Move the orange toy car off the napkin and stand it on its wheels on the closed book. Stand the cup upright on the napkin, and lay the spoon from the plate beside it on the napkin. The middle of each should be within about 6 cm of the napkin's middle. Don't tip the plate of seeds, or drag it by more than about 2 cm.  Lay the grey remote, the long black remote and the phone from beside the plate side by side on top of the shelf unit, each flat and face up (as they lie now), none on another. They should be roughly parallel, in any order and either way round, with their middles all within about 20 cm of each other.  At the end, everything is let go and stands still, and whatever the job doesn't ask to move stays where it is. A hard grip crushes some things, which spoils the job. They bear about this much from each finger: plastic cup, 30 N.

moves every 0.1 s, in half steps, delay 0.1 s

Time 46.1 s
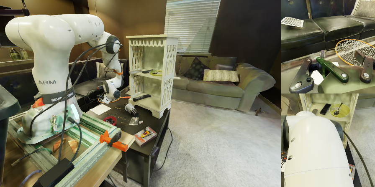C524 R391624524435533569572498569078e442495431

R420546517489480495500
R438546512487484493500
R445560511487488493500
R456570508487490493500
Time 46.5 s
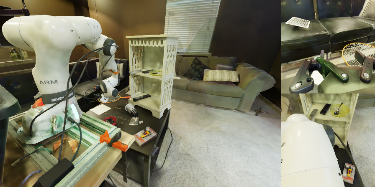C524 R380625527430533563566499575078e436499432

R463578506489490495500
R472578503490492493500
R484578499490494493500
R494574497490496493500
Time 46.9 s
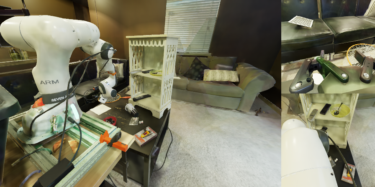C524 R375630528427533560563499577078e432505432

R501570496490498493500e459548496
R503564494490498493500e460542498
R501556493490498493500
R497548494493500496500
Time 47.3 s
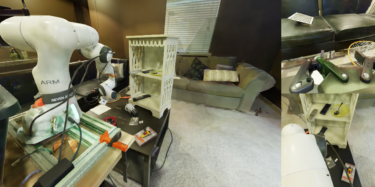C524 R375635528427535559562499578078e429509432

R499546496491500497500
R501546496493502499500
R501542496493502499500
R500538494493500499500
